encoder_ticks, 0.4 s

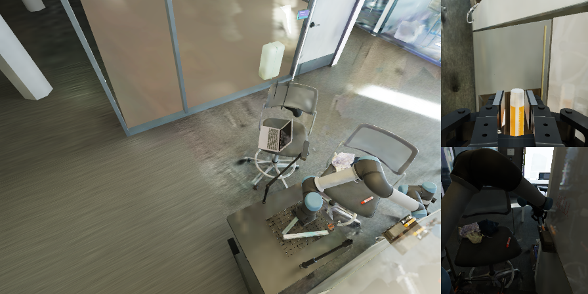R joints -217 -50 79 -131 -105 -40, 653 -407 151, 0 -34 -94, 1 -94 34, 21. Camera -904 -302 1730, 29 56 -78, 88 -47 0
-422,1480,2941,559,849,1598,21

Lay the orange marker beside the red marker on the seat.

-428,1497,2941,538,851,1593,21
